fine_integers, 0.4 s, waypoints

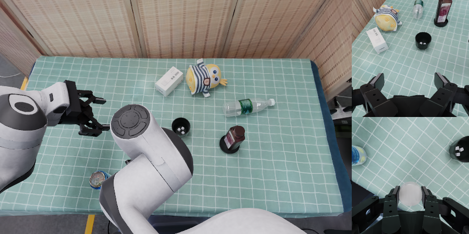R 340 58 205, 0 1 -100, 52 -85 -1, 36. L 478 202 246, 24 -61 -76, -95 -31 -5, 85. Camera 205 -24 865, 38 0 -92, -2 -100 -1
33995,5780,20511,-30181,-8439,-97,3588,47752,20152,24621,21260,-15703,8282,8485

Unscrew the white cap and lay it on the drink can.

32397,14224,19235,-30367,-8172,117,0,49186,28823,25901,22136,-15919,6858,8500
